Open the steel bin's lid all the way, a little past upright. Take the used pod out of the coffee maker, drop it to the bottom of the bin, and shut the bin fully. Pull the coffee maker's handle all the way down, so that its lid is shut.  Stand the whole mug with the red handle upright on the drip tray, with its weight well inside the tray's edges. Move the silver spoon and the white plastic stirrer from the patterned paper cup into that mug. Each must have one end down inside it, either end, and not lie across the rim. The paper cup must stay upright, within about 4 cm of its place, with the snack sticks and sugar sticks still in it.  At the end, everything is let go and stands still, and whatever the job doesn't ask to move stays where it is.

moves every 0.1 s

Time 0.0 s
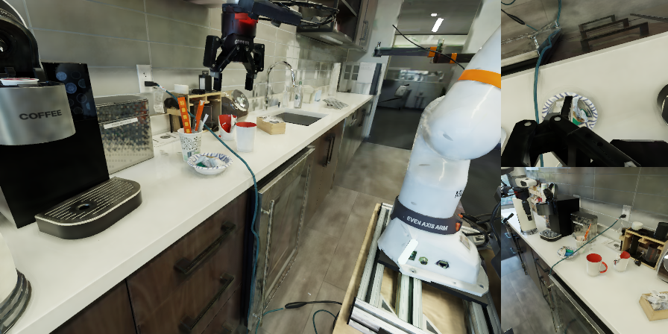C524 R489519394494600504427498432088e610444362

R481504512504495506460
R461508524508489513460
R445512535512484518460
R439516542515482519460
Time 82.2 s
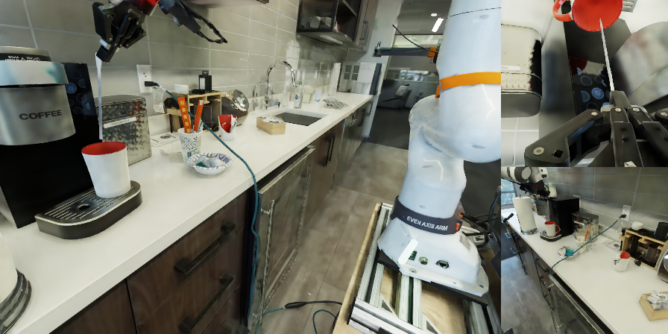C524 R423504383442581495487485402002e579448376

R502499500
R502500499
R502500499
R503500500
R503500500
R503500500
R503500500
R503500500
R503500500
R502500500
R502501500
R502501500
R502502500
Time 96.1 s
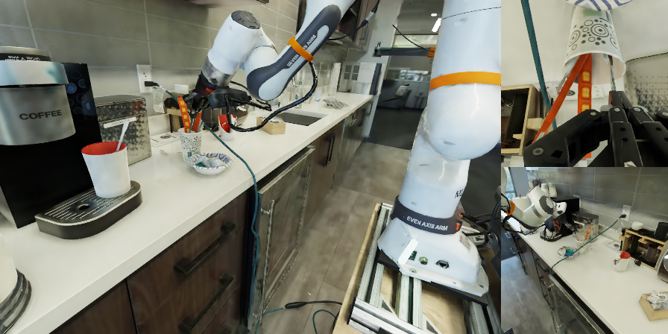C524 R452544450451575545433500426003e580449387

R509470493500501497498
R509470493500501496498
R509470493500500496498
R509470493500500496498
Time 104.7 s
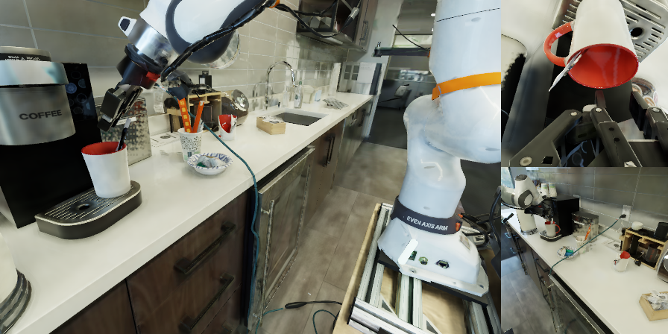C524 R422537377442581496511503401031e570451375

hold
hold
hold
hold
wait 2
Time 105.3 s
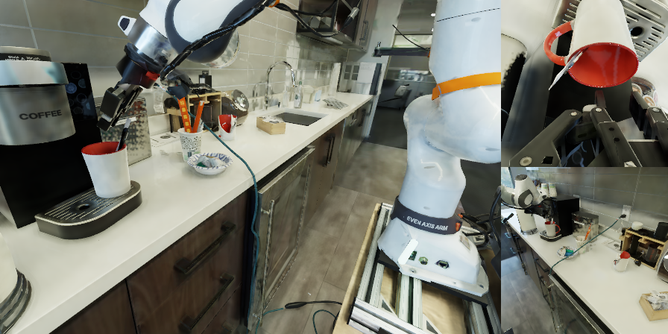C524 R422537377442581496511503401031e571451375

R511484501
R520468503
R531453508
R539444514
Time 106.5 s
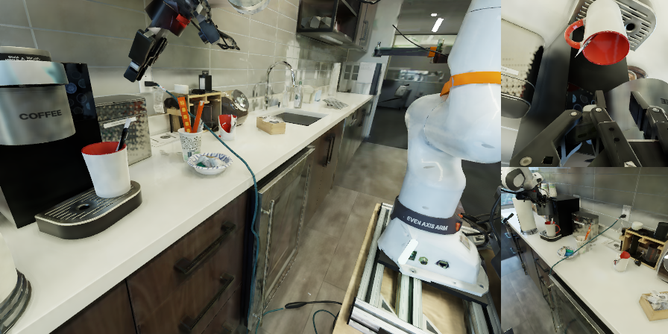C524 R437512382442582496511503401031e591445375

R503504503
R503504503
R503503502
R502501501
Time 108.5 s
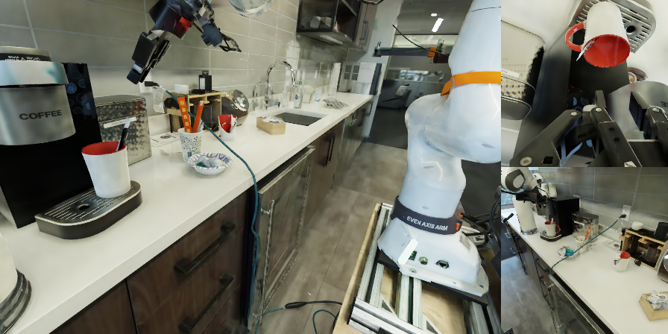C524 R438513383442582496511503401031e592444375

hold
hold
hold
hold
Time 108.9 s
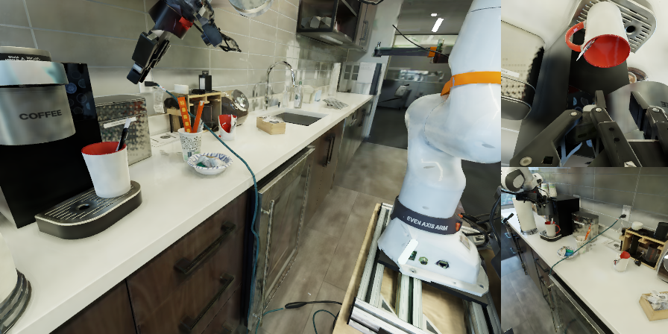C524 R438513383442582496511503401031e592444375

hold
hold
hold
hold
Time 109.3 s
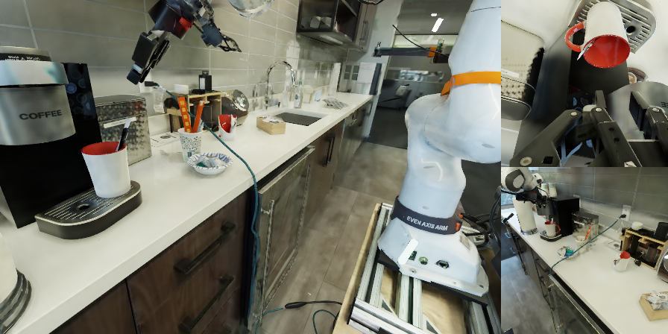C524 R438513383442582496511503401031e592444375

done
